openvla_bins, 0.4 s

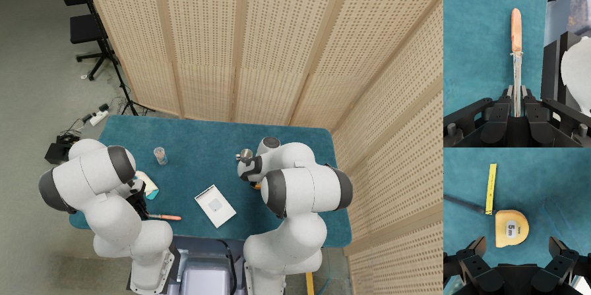R 184 161 1274, -5 56 83, -56 67 -48, 85. L -364 323 1199, 41 76 51, 6 54 -84, 9. Camera 1234, 2 -55 -84

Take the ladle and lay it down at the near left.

128 128 128 128 128 128 255 128 128 128 128 128 128 0
